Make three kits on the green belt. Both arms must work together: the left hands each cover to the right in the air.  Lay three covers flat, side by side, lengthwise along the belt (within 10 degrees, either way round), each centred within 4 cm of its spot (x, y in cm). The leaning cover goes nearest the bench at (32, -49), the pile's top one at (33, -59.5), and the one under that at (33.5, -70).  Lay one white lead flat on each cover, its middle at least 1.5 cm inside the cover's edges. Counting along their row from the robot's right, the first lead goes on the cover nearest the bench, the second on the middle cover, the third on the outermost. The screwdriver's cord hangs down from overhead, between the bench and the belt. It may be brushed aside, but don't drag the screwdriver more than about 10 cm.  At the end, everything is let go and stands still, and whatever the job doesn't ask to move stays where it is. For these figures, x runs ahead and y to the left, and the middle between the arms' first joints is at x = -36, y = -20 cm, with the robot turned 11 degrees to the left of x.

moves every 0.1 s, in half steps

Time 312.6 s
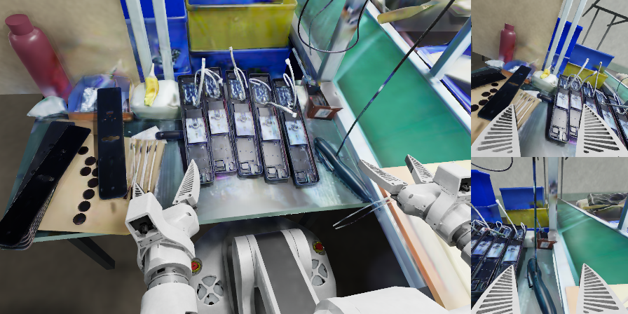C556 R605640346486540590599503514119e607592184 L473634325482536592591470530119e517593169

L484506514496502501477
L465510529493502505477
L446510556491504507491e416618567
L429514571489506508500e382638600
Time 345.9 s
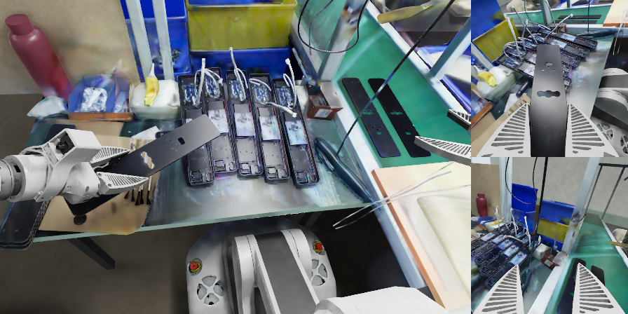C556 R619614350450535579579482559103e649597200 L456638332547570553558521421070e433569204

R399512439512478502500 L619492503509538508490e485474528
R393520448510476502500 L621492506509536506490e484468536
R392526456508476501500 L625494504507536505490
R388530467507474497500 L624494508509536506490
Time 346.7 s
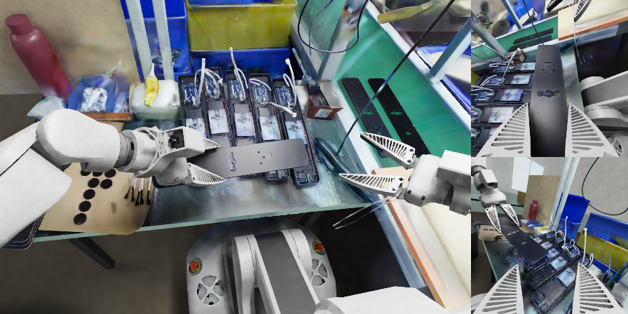C556 R575625337425532558552474581103e648600202 L500637336562569537519533408070e427560223

R408524515500464476500 L620492522508522503490e499458593
R424518516501466472500 L614494523506516503490e498492587
R439512516501468470500e567520671 L597480540510510504490
R451506516501470468500e556500677 L583464552512506502490e489554569
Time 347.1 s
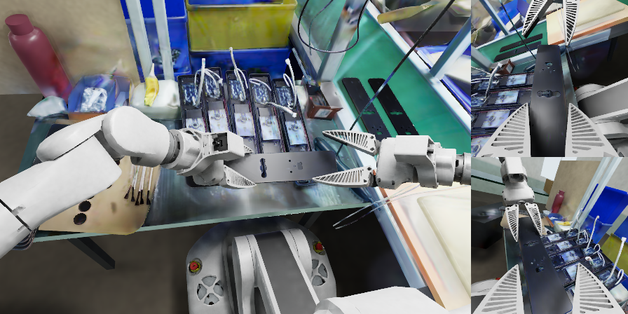C556 R557630339421549537523468592103e665606235 L520642336565570530509532406070e427559238

R463500518504472466500 L582458554514504502490e491584567
R477498518504474466500 L567454550514504502490e495582554
R485496518505476468500 L552450541514504500490e500566538
R495494517506484475500 L523454534512502500490
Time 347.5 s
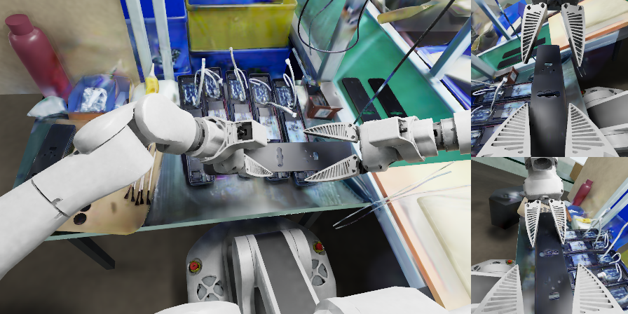C556 R551630339427565523499465594103e673598266 L529637342565569533507537407070e426570245

R501492518507490481500 L505488509
R502494514504496488500 L502496502e502524498
R504494513e495500515 Le503522496
R505498509e494514501 L504498499
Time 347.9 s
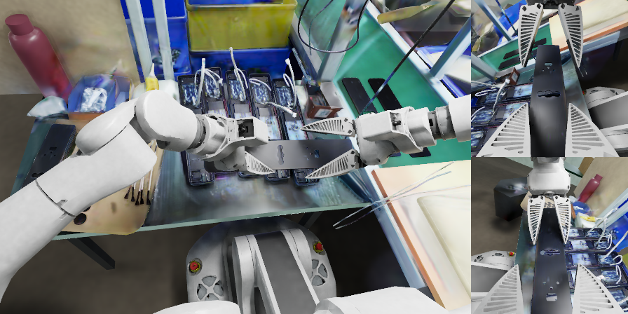C556 R550630341431569522493464593103e674592275 L530637343564569533507537408070e426573245

R503496507
R505500505
R506502503
R504502503
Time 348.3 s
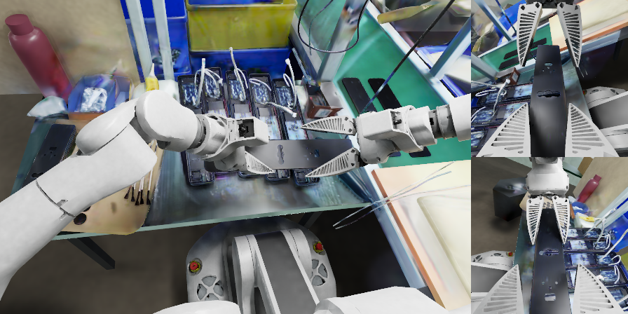C556 R551630341431569522493464593103e673593275 L530636343564569533507538408070e426573245

hold
hold
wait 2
R491514505
R480528511502500502500
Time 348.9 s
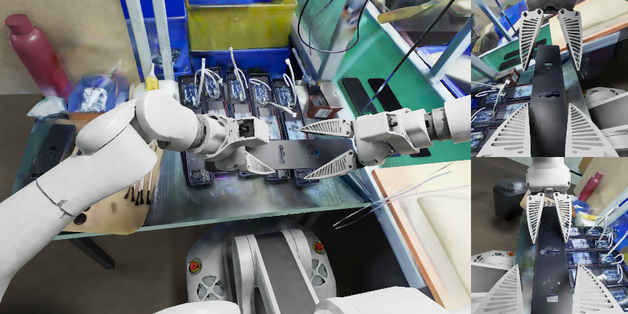C556 R550632341431570522493465593103e673593275 L530636343565569533507538408070e426573245

R477526516e489522508 Le505528497
R477524516e484530512 Le507536497
R486506514504500503460 L504502499
R496494512504500501460
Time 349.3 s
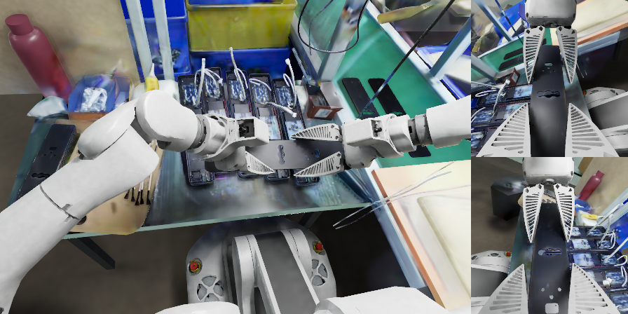C556 R547637344431569523494463593077e671597277 L530636343565569533507538408070e427577245

R497496504502500500460
R498498500500498500460
R498498498500498500460
R496498497500500502460
